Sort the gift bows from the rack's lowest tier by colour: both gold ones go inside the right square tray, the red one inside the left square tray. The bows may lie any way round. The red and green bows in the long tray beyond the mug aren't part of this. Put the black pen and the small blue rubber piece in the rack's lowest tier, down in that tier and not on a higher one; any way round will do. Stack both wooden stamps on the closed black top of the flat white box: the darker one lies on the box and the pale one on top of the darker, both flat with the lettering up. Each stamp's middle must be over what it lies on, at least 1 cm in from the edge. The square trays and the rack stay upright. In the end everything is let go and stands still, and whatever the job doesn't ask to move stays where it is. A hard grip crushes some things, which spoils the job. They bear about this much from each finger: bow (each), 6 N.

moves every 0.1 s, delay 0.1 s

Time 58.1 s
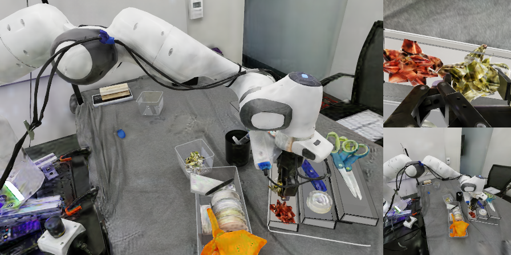C534 R557650383499600500509500600052e444544393

R501504501
R501504501
R501503501
R501502501
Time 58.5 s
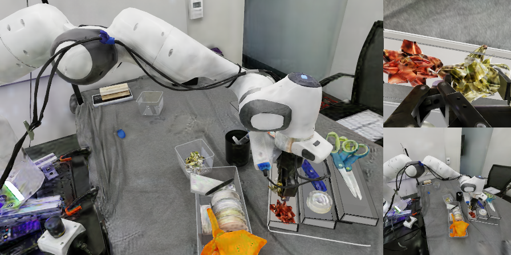C534 R557650384499600500509500600052e444544393

R501502501
R501502500
R497496501
R492491502
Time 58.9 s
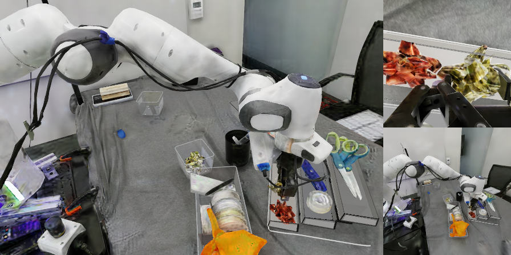C534 R557651384500600501510499599052e444543393

R491477502
R490464503
R478446503499500501500
R466435503499501502500
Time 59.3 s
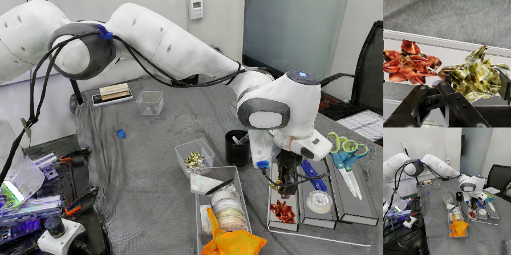C534 R557647384501600501511499599052e443539394

R441435502499504502500
R420439501499506502500
R401449505499509503500
R381462509500512505500
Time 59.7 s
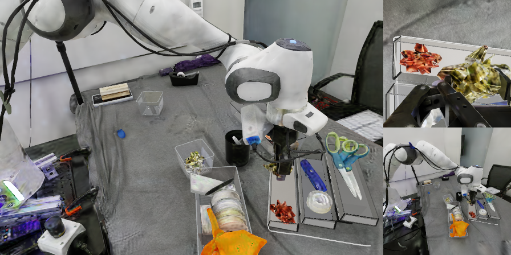C534 R551628385505600501514499599052e436519397

R366484518500513508500
R356504525500514510500
R360522537500513510500
R374527547499512508500
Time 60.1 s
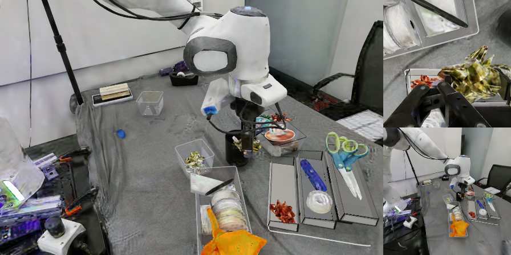C534 R527617393504600502526497597052e420497401

R406521552499510503500
R433513553499508500500
R457506539499505499500
R472502525499503499500
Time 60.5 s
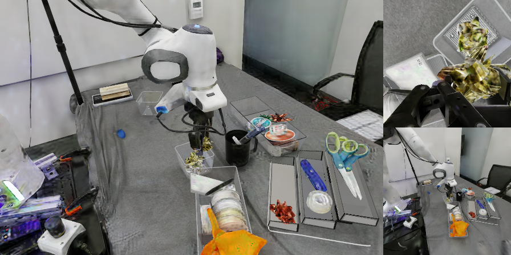C534 R499627410499600501535499593052e408488405

R486497510
R494493500
R498491496
R499490496
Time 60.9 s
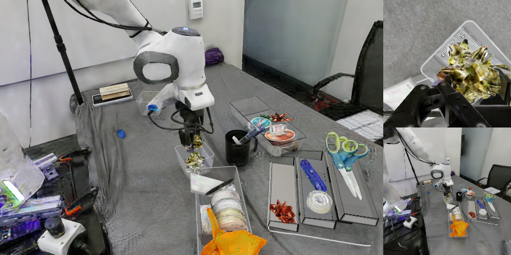C534 R494629415499600501537499593052e406487407

R499490496
R499491496
R499492496
R499494497
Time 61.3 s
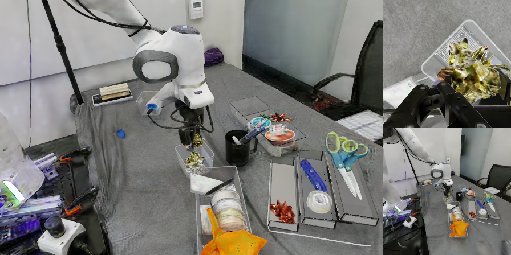C534 R494628415500600501537499593052e405487407

R499497498
hold
hold
hold
